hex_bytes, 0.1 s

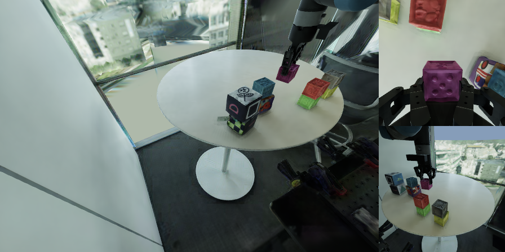R 369 318 585, 0 100 1, -73 0 -68, 46. Camera 460, -7 72 69, 100 10 0

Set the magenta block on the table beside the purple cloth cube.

8028087FE800800800EDD
